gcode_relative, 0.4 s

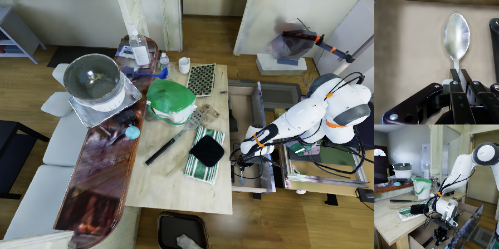R 369 216 -162, 3 53 -85, 100 3 5, 9. Camera 706 513 1014, 5 -45 -89, -99 -11 0

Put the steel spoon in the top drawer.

G91 G1 X-0.6 Y-1.5 Z2.7 A0.0 B0.0 C0.0 S39.5
